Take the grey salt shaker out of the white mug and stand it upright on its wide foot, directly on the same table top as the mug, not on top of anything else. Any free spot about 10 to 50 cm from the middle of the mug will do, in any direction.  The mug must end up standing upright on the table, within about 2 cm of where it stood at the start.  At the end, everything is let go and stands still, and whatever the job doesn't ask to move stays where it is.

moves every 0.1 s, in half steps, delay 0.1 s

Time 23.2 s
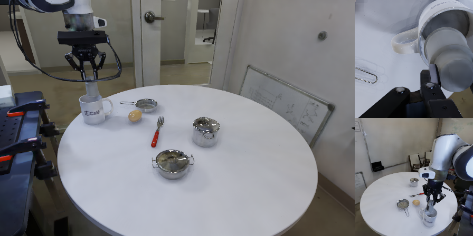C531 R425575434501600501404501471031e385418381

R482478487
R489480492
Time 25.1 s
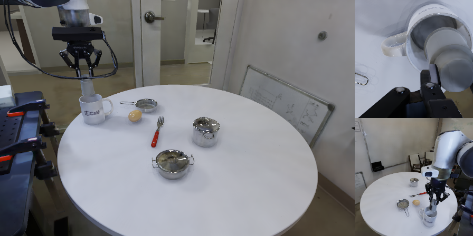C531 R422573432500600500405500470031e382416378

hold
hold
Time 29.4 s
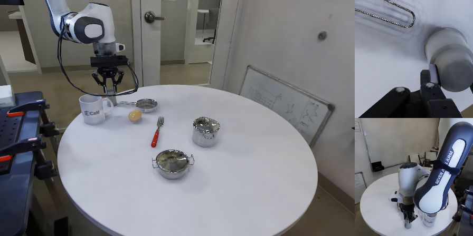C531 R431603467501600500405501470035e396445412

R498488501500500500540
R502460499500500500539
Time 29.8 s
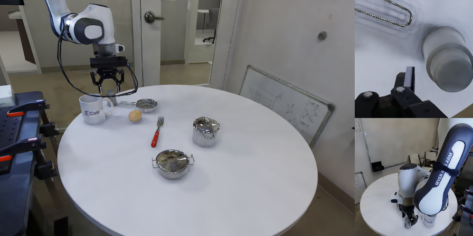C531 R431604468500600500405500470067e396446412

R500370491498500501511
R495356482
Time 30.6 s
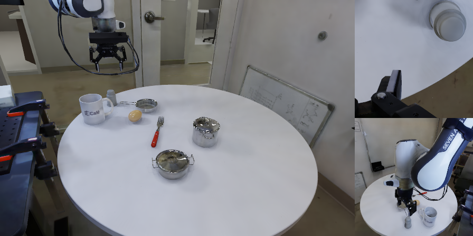C531 R432581471500600503404501470087e391432402

R492478470493500499500
R493476477
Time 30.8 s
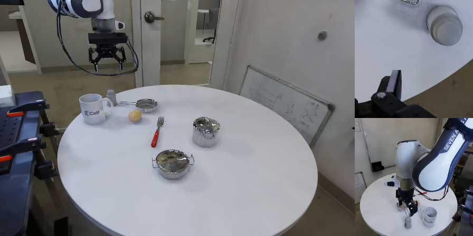C531 R432582470500600502405500470087e391432402

R495478485
R496484491
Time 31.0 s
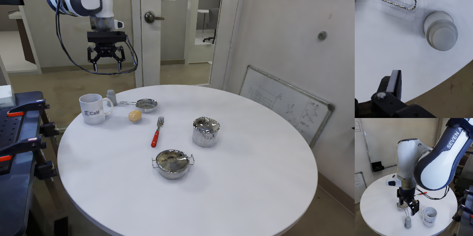C531 R431580468500600500405500470087e390431401

R498494496
hold
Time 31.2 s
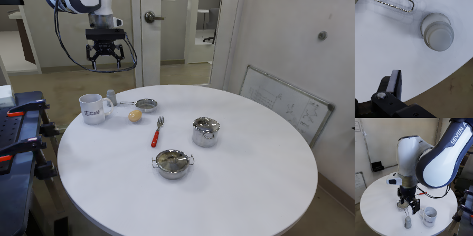C531 R431579468500600500405500470087e389430400

R503506501
R504506503
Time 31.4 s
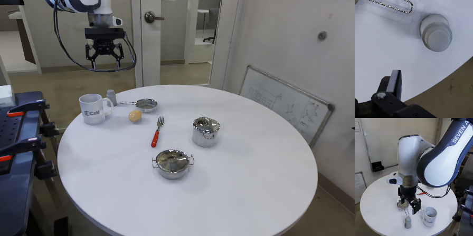C531 R431578467500600500405500470087e389429399

R504506503
R503506505
R503506505
R503506505
R503506505
R503506505
R503504505
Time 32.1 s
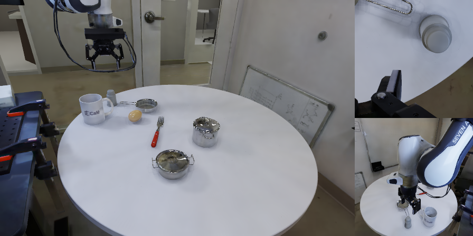C531 R431578467500600499404500470087e389429399

R503504505
R504502507
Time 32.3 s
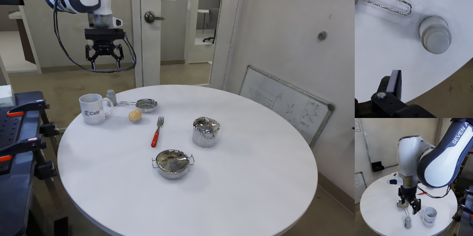C531 R431579467500600499404500470087e389429400

R503500505
R503500505
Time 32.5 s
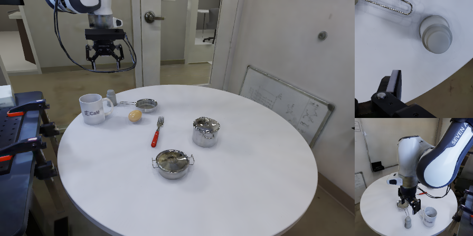C531 R431579467500600499405500470087e389430400

hold
hold
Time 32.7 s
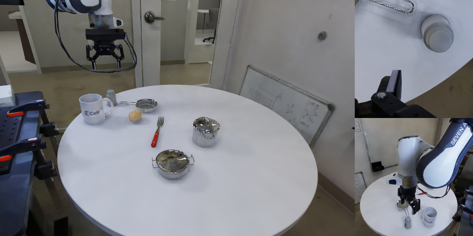C531 R431579467500600499405500470087e389430400

hold
hold
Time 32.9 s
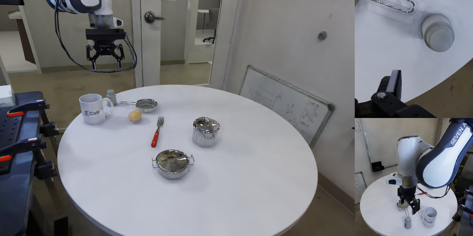C531 R431579468500600500405500470087e389430400

hold
hold
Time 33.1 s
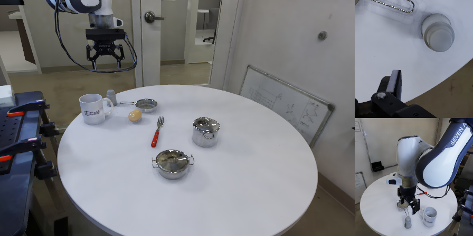C531 R431579468500600500405500470087e389430400

hold
hold
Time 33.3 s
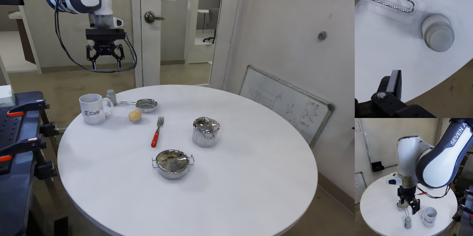C531 R431579468500600500405500470087e389430400

hold
hold
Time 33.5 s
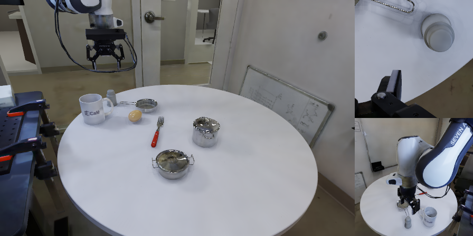C531 R431579468500600500405500470087e389430400

hold
hold
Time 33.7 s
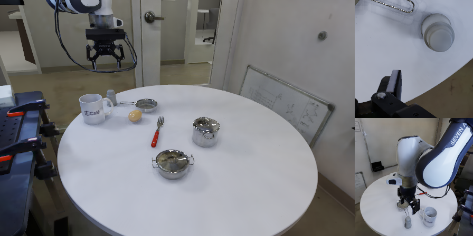C531 R431579468500600500405500470087e389430400

hold
hold
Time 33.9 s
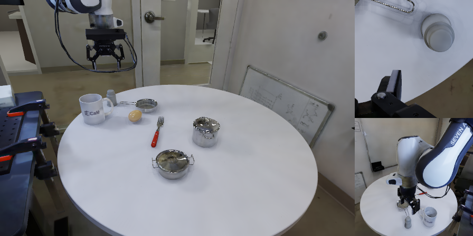C531 R431579468500600500405500470087e389430400

done
